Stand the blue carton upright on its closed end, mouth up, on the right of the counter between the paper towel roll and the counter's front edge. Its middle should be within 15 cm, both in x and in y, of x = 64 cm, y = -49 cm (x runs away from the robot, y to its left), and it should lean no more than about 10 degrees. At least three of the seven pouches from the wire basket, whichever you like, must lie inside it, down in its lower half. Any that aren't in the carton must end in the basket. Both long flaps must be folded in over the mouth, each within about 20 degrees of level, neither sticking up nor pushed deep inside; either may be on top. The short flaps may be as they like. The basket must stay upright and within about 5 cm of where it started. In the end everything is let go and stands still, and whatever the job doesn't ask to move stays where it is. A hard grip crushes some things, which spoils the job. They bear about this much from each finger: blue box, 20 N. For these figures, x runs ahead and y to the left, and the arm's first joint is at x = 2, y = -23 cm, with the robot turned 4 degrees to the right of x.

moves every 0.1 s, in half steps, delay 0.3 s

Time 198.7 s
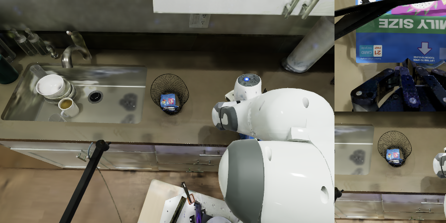C561 R594701337527596492471500404010e548561258

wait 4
R492496503
R486492504
R473492506504500512500
R459494507506500523500
R444496489510500535500
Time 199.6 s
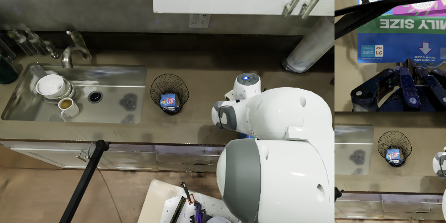C561 R594701338528596491471500404010e548561258

R433498470511498543500
R440498451512498541500
R446498442512498537500
R455496446513498530500
R459496456514498526500
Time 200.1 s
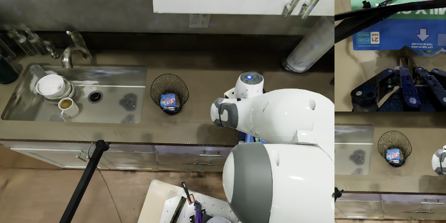C561 R588700337518598493470498405010e551560256

R468496467513496520500
R475498472513496516500
R482498477512494512500
R489498480511494508500
R491498481511496508500
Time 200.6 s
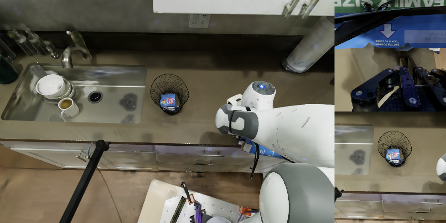C561 R582701328505600494469496405010e559556247

R492498487511496506500
R495498493509498507500
R499500496509498505500
R500500498509498505500
R500500500509498505500
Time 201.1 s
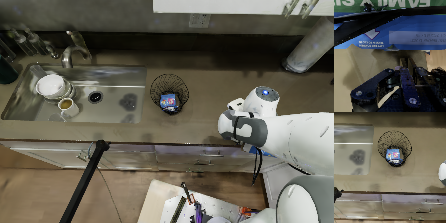C561 R581701324502600495470496405010e563556243

R500500500509498505500
R500500500509498505500
R500500500509498505500
R506500499509496505500
R512498496509496505500
R513498494504498501500
R515498494
R515498494500498490500
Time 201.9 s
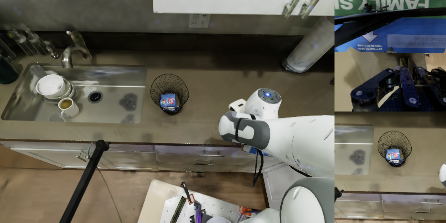C561 R582701324502600497471498404010e563556242

R517498495497498482500
R515496496494500477500
R512496496494502475500
R511496494492502473500
R515496492489502471500
